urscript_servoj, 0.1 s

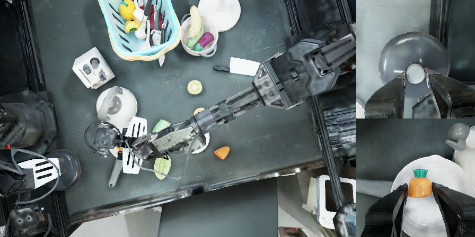R joints 14 50 -31 -22 38 52, -122 192 31, 8 59 -80, 92 -35 -16, 33. L joints -53 -34 60 -7 54 37, -151 371 94, -17 -1 -99, -6 100 0, 26. Camera -118 20 727, 5 -2 -100, -22 -97 0
servoj([0.2518, 0.8725, -0.5438, -0.3828, 0.6707, 0.9004]) # right
rq_move(136) # right
servoj([-0.9167, -0.5871, 1.0483, -0.1171, 0.9426, 0.6503]) # left
rq_move(162) # left

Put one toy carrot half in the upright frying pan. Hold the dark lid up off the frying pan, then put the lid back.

rq_move(177) # right
rq_move(208) # left
